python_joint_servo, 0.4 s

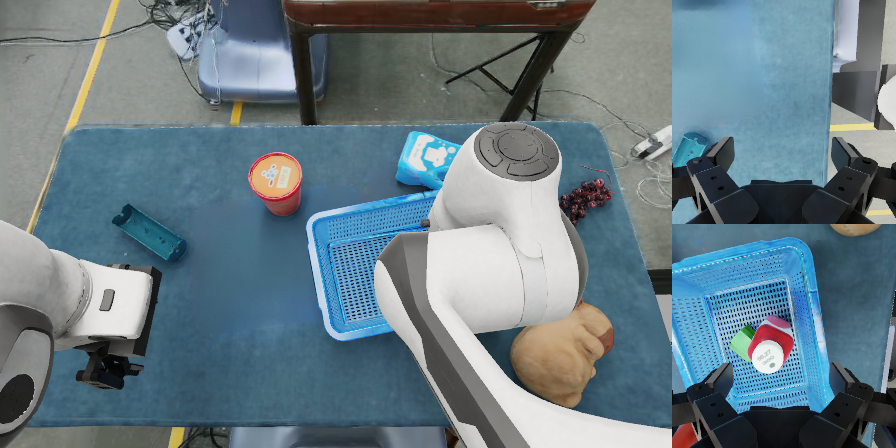R joints 3 -12 7 -139 1 128 52, 453 -171 254, 1 -1 -100, -100 -4 0, 85. L joints 1 -40 1 -154 0 112 46, 325 255 309, -3 -2 -100, -100 -1 3, 85. Camera 258 -29 868, 39 3 -92, 3 -100 -2
right.servo_j([0.056, -0.207, 0.121, -2.431, 0.017, 2.230, 0.913])
right.gripper.move(0.085)
left.servo_j([0.011, -0.698, 0.018, -2.682, -0.008, 1.952, 0.798])
left.gripper.move(0.085)

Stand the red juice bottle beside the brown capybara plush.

right.servo_j([0.062, -0.125, 0.133, -2.410, 0.023, 2.283, 0.944])
